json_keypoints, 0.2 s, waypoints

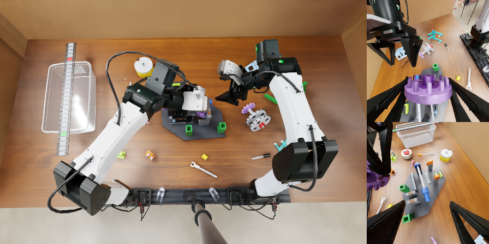R 367 -116 226, 14 70 -70, 97 -25 -5, 84. L 283 -39 257, 5 -79 -62, -97 11 -21, 72. Camera 29 18 894, 30 0 -95, -1 -100 -1
{"right": {"points": [350.0, -199.5, 310.7, 316.4, -102.9, 229.0, 417.5, -128.8, 223.7]}, "left": {"points": [277.1, 55.0, 331.3, 238.1, -34.4, 247.5, 327.5, -44.1, 266.8]}}

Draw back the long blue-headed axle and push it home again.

{"right": {"points": [364.3, -199.1, 287.1, 321.6, -113.7, 197.5, 425.6, -123.4, 199.7]}, "left": {"points": [297.3, 54.7, 314.2, 286.3, -25.7, 222.2, 336.6, -28.0, 232.5]}}
